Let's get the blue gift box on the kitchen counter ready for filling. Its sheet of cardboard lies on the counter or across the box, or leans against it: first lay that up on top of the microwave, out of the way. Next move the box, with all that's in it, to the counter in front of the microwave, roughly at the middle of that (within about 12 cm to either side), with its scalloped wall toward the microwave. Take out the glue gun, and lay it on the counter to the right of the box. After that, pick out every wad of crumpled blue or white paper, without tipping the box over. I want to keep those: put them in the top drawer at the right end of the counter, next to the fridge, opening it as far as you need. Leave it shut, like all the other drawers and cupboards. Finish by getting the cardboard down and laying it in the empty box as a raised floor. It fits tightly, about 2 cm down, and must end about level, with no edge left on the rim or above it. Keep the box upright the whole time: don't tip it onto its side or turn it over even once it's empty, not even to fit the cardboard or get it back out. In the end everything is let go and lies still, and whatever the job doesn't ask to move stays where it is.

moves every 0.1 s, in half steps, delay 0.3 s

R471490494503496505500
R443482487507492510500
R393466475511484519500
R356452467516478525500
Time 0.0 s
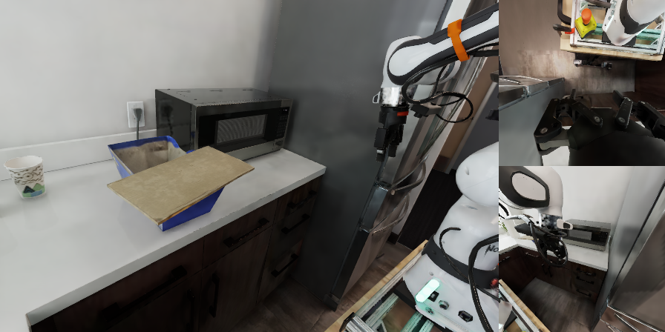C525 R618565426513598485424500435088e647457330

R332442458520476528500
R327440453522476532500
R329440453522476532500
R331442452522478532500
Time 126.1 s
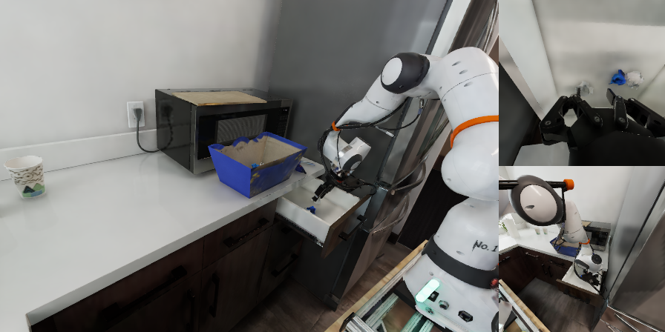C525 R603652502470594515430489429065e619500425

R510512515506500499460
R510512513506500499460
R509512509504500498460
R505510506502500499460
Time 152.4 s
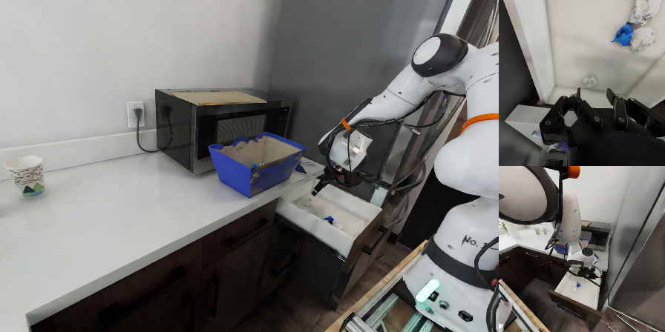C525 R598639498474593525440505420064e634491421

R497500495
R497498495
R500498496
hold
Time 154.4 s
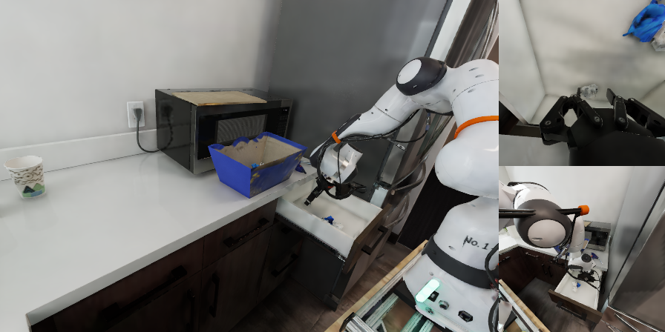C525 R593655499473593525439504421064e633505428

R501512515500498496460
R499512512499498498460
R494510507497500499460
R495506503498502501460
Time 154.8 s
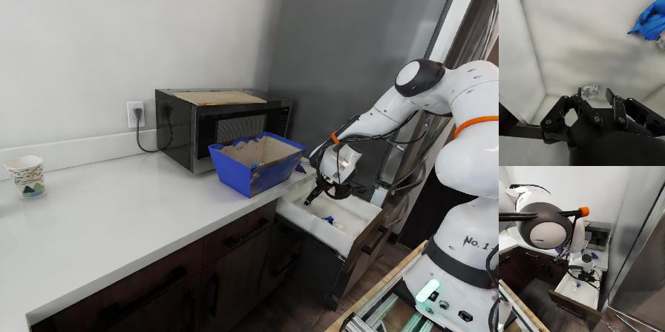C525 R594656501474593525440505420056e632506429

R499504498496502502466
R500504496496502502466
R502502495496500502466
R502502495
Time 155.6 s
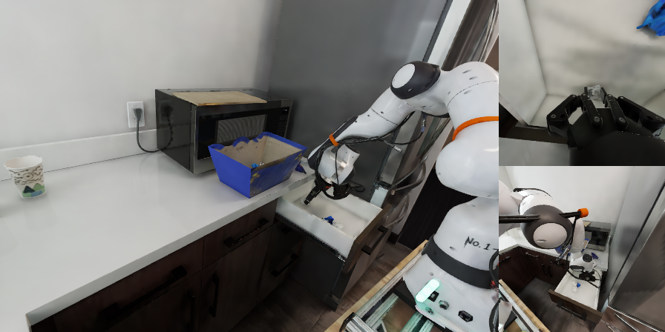C525 R593657503474593526440505420034e630507429

R512464483
R526448470497500499490
R538434458495502498490
R562438435489504492490
R581446415483506488490
R595458402479506483490
R600464393478508482490
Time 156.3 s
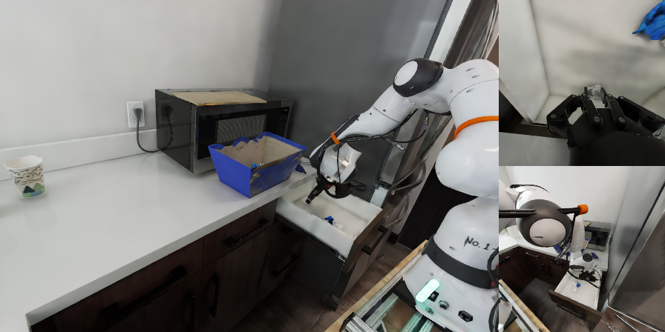C525 R596655502475594525439505421034e631504428

R589472398478508482490
R577480406481508483490
R552490427486504489490
R531500443492502493490
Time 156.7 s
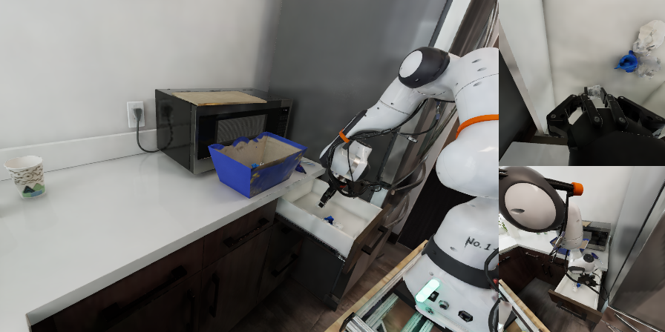C525 R612653490484598515437502423034e630496424

R514510460
R509518472
R504514480
R502508486
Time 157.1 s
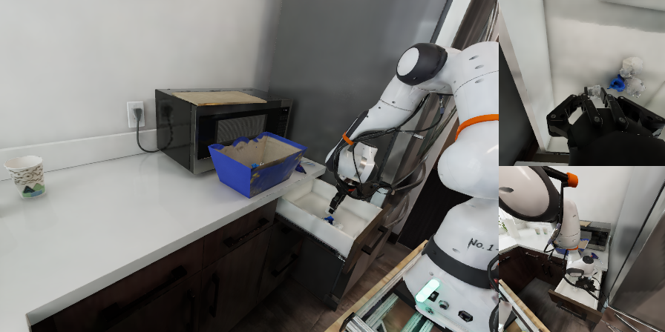C525 R618654483490599510435501424034e627494423

R503502492502500499522
R504502494502500499522
R503502492502500499522
R502500495502500499515
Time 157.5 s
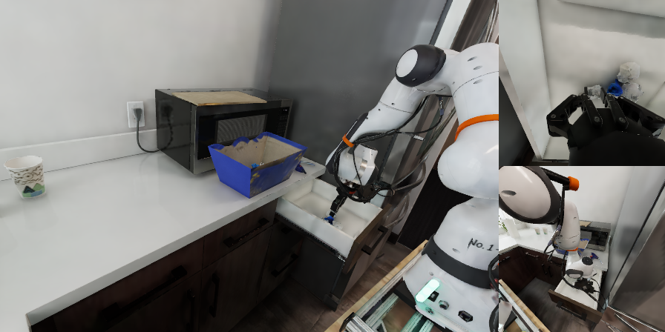C525 R618656481490599509435500424034e627495423

R503498496503500501506
R501494497
R501494497
R498494496
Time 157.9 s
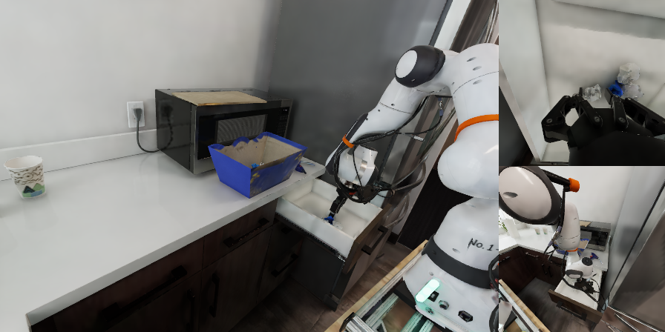C525 R619657480490599508435500424056e627495424

R498494496
R498494496
R499494498
R500494500
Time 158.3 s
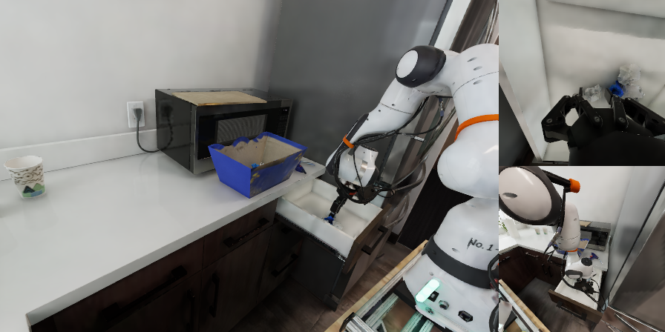C525 R619657480490599509435501424056e628495424

R500494500
R500496500
R502496499
R502496499
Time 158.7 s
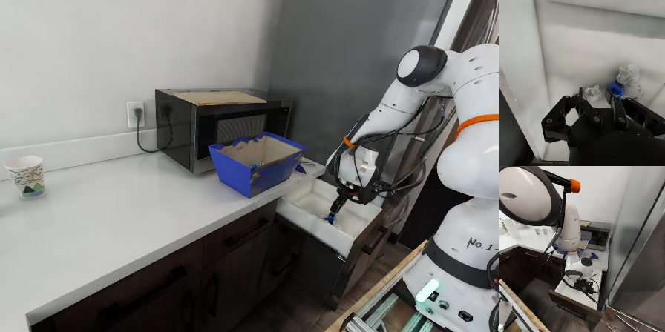C525 R619657480490599509435500424056e628495424

hold
hold
hold
hold
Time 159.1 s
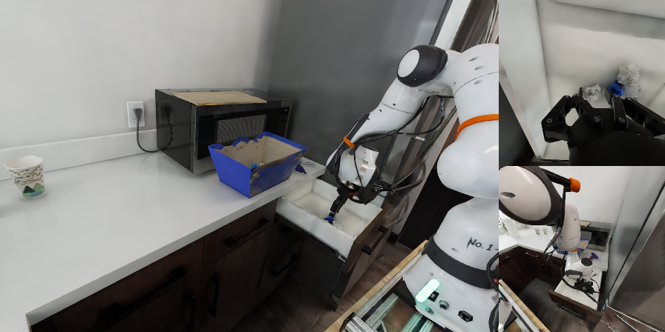C525 R619656480490599510435501424056e629495424

hold
R503472496
R504444494
R504396489500500500508
R503356483497502499508
R476336483498502501505
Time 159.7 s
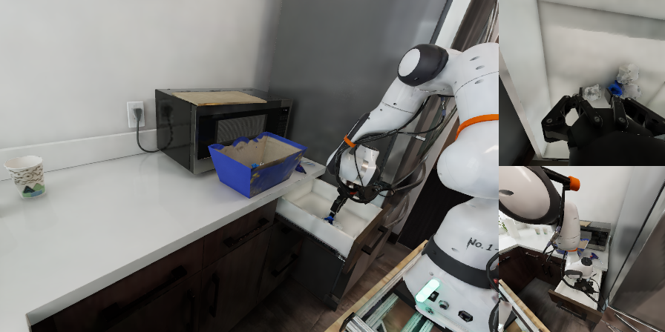C525 R619654480490599510436501424056e628491421

R449328482
R418332481
R401340483496506502500
R397346484496506502500
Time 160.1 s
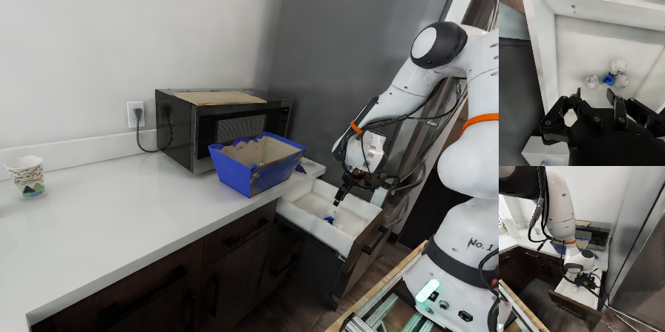C525 R618634481489599512437502423064e626479411

R401348487498506501500
R407352491498506501500
R408354493498508501500
R404364494498508501500
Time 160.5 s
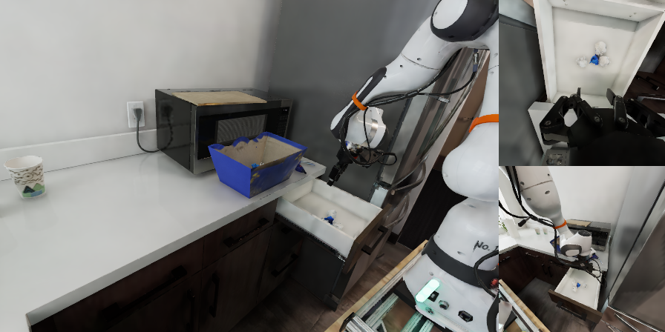C525 R602611481487599512437501422064e621465394

R400374499498508501500
R393390507498508501500
R386404512498506501500
R378424514498506501500
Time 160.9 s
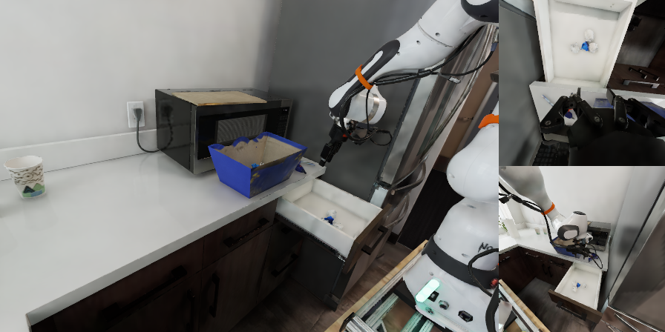C525 R589592479487598512437501423064e620459382

R372438514498506501500
R366458517498506501500
R363470519498508501500
R356490522498508501500
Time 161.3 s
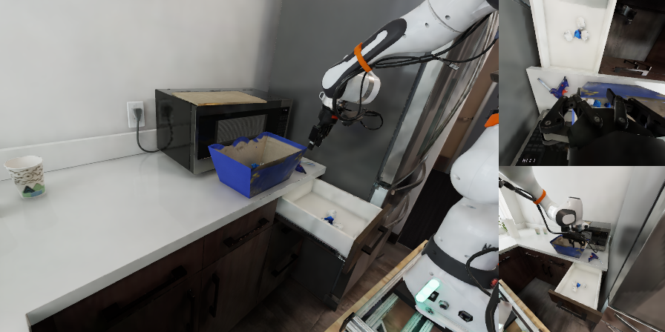C525 R573577479486598514436501423064e620456375

R348506525498508501500
R343526528496506502500
R337540531497506504500
R336554533499506503500
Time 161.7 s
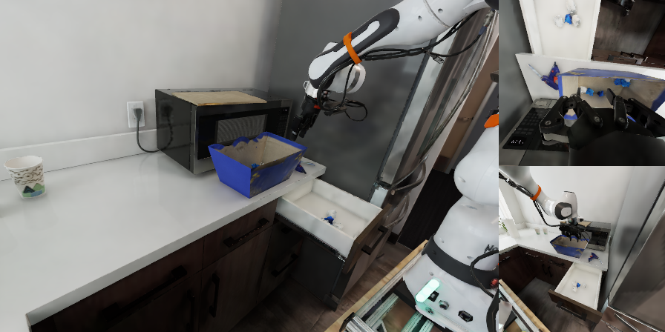C525 R552571479484597516435502424064e615458377

R334564537499508503500
R356562537501508502500
R379556535501508502500
R419540534503506501500
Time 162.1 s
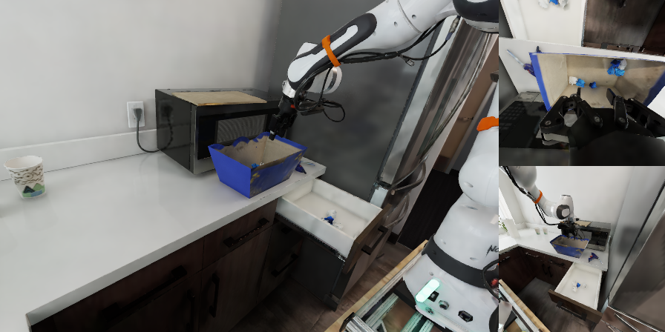C525 R533574479483597515435500424064e608462383

R448524531503506501500
R466512527503506501500
R474508524503506501500
R476508520503506501500
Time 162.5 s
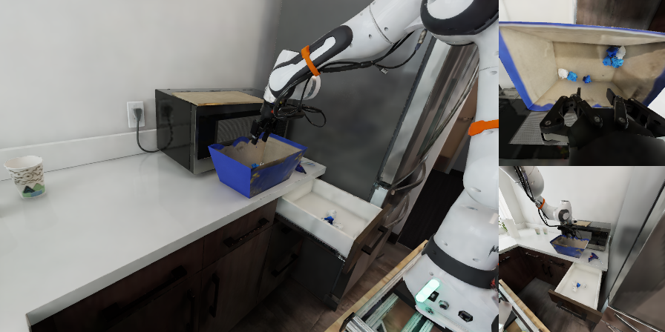C525 R519581481482597515435500424064e601468390

R477510517503506501500
R480512514
R485510510
R492506506
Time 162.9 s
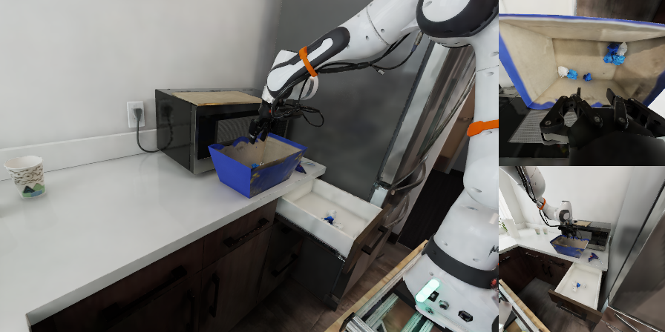C525 R518581483482597516434500425064e599469391

R497502504
hold
R503496501
R504496498
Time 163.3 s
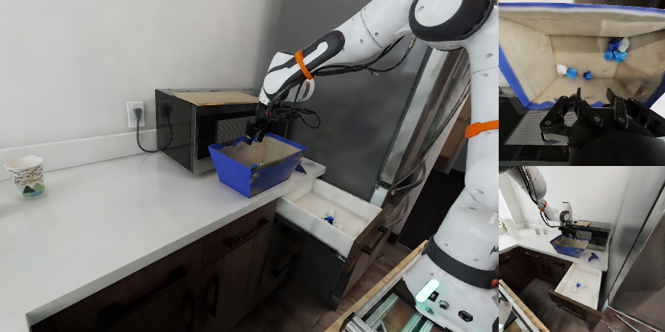C525 R515583484482597516433500426064e598471393

R503496496
R503498496
R503498496
R503498496
R503498496
R503498496
R503498496
R503498496
R503498496
R503498496
R503498496
R503498496
R503498496
R503500496
R503500496
R503502496
hold
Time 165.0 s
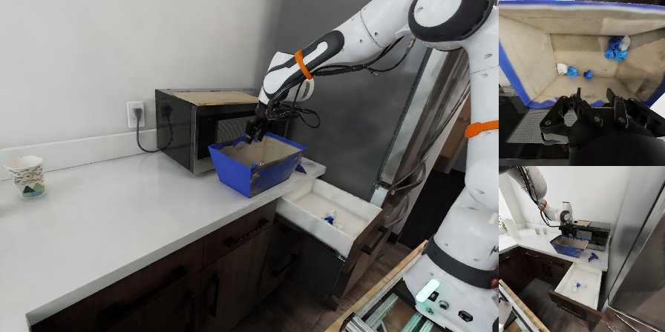C525 R515582484482597517433500426064e598471393

hold
hold
hold
hold
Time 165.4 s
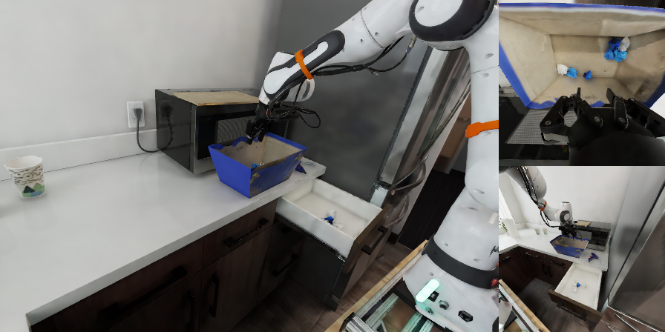C525 R516582484482597517433500426064e598470393

R493532503
R488566508
R478622515
R467668524
R462678531
R458668538
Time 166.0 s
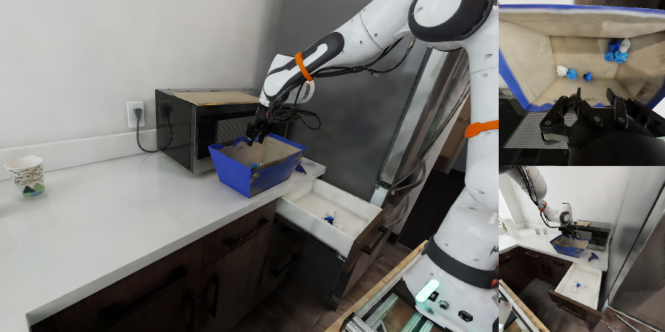C525 R516586483482597516433500426064e597472394

R460626541
R462590542
R468564540
R471552536
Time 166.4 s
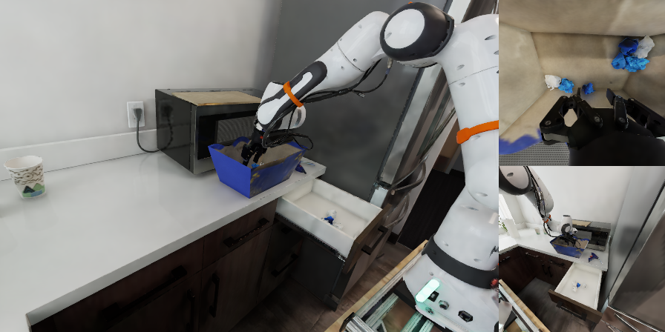C525 R514609483483597515433499426064e591482401

R477536531
R480528527
R483520524
R486516522
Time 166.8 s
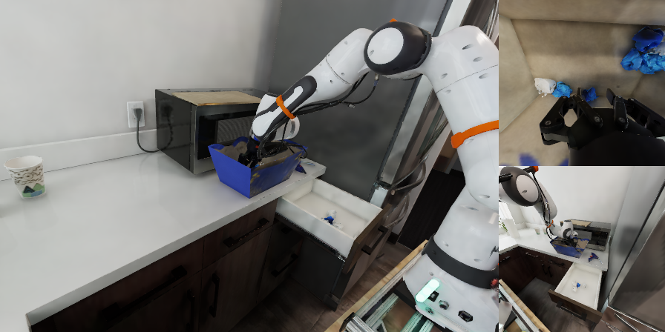C525 R511618486482597515433499426064e587489405

R488514521503500501460
R487516519502500499460
R490516516502500499460
R492512511500500500460
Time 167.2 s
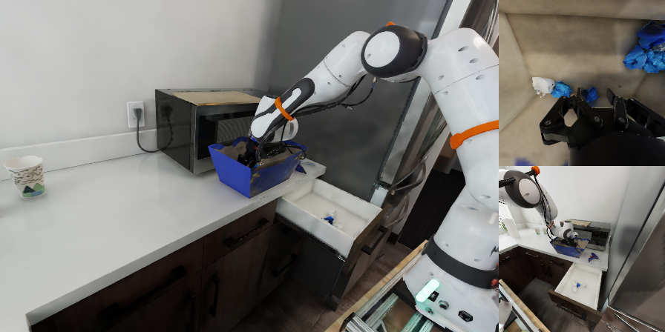C525 R511619487482597515433499426062e586491406

R494508507500500500460
R499502503500500500465
R502504499500500500465
R504502498499500498465
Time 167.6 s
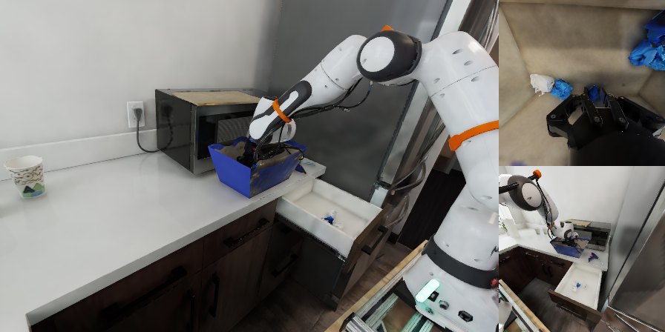C525 R509621489482597516433500426035e585493407

R503502496
R503502496
R503502496
R503502496
R508478494
R513454490
R520406482
R529362473
R537320462
R549300450
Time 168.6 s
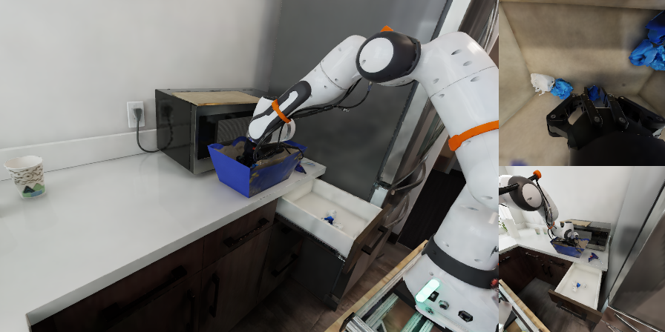C525 R509620490482597517433500425035e586492406

R556298440
R560306436
R558346439
R551382445
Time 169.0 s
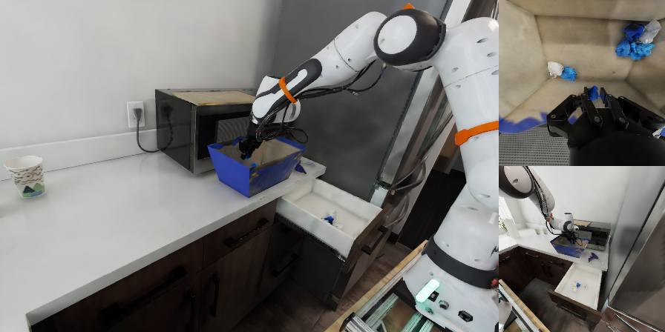C525 R510598489482597518434501425035e590481400

R540432454495502503490
R529468462495502503490
R522488467495502503490
R518494472
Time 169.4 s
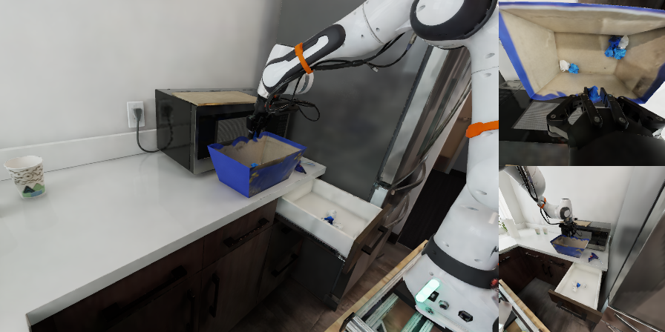C525 R515574485483597518434502425035e598469391

R515490475
R514486478
R513484481
R509486482
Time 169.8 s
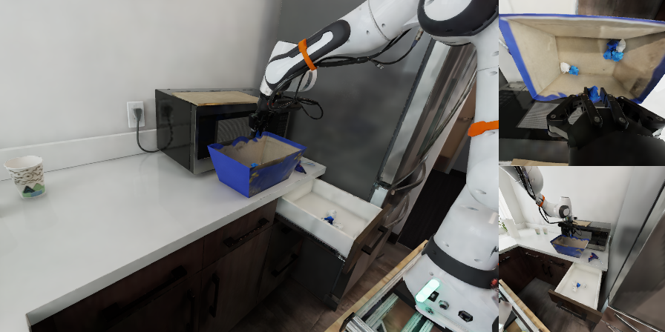C525 R516575484483597517433502426035e599468389

R505490487
R501496493
hold
R499504503
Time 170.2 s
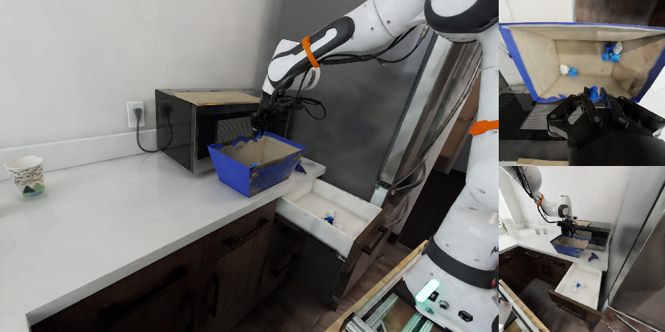C525 R518572481482597516432500427035e601466388

R498504505
R496504506
R495504504
R495504504
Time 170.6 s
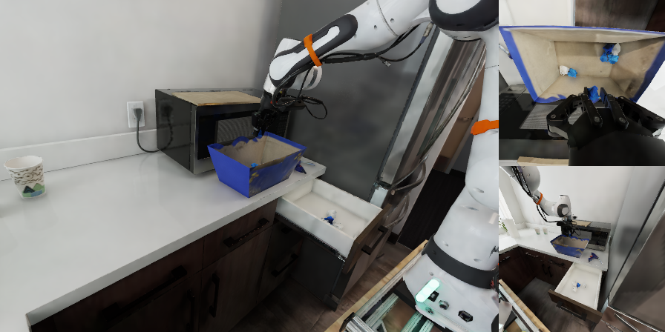C525 R518572481482597516433500426035e602465387

R495504504
R495504504
R495504504
R495502504
R495502504
R495500504
R495498504
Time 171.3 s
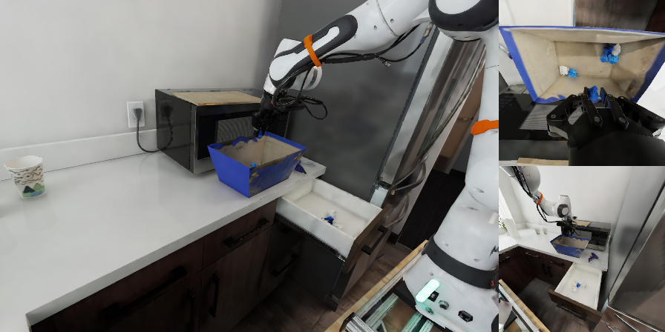C525 R518573480482597516433500426035e602466387

R495498504
R497498504
hold
hold
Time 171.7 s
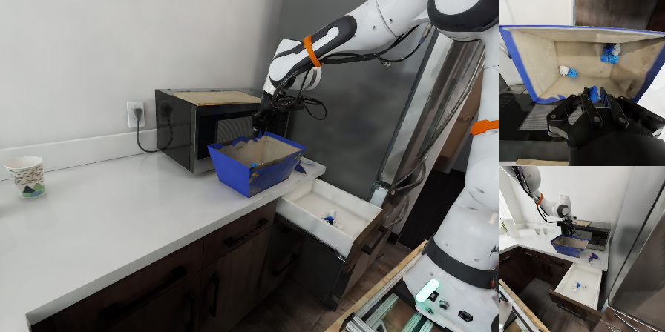C525 R518573481482597516433500426035e602466387

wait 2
R531496505
R562490510
R617482518
R663474518
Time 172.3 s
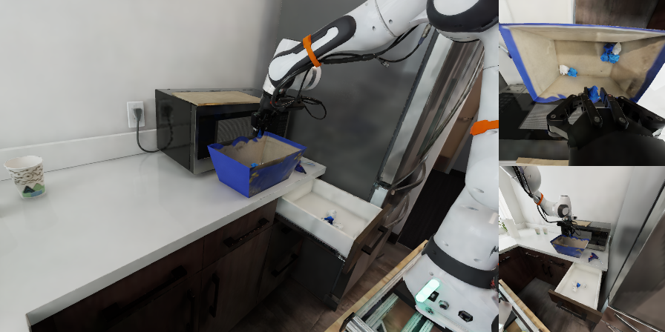C525 R518573481482597516433500426035e602466388

R690470514502502499490
R699466503
R690476494
R679486486503502501490
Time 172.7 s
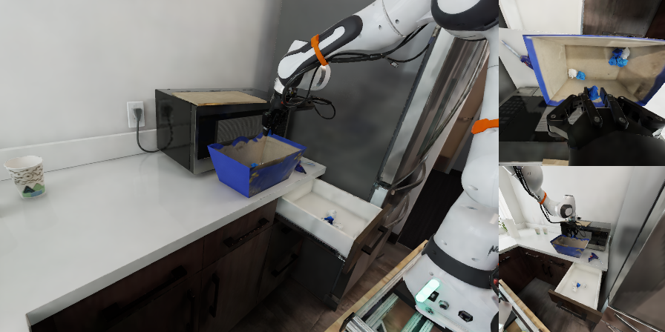C525 R532572487482597516433499426035e606464387

R664504482
R652516481
R637534481
R625548483505502502490
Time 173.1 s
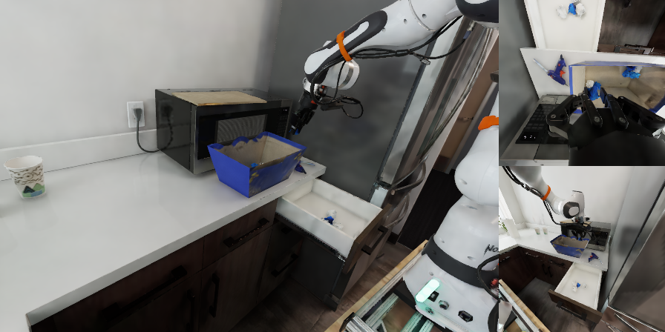C525 R559569492482597516432500427035e615460382

R610570481505502502490
R598584478
R579610476
R565632474504502500490
